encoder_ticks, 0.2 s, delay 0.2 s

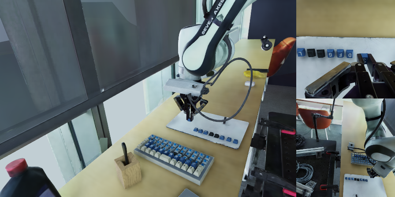R joints 7 39 -10 -113 13 152 78, 604 -37 68, 1 0 -100, 100 0 1, 14. Camera 352 557 450, 56 -72 -41, -81 -57 -9
2124,2487,1939,760,2193,3775,2934,14

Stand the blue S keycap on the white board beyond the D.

2111,2548,1942,822,2202,3767,2939,0
